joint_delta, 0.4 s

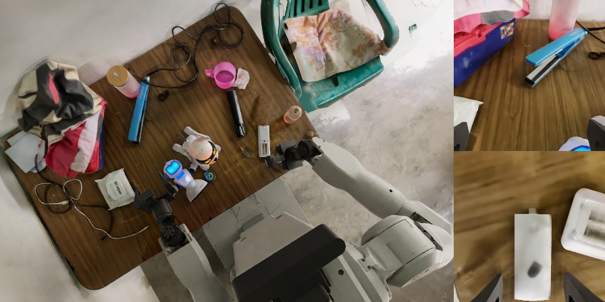R joints 31 -32 8 118 37 -27 66, 266 -209 14, 8 37 -93, 97 -24 -1, 46. L joints -32 3 2 -125 5 27 0, 436 238 167, 91 -1 -41, 0 -100 3, 90. Camera 306 6 1314, 7 -4 -100, -52 -85 0

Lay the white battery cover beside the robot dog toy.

R502502500501499501497454 L500500500500500500500499
